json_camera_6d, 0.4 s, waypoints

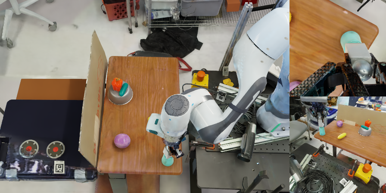R 96 202 1200, 1 51 86, 44 77 -47, 30. Camera 1250, 0 -52 -85
{"arm": {"position": [0.096, 0.202, 1.200], "rotation": [0.899, -0.380, 0.217, 0.438, 0.769, -0.466], "gripper": 0.030}}

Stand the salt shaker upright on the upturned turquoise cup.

{"arm": {"position": [0.094, 0.211, 1.214], "rotation": [0.900, -0.376, 0.222, 0.436, 0.767, -0.470], "gripper": 0.000}}
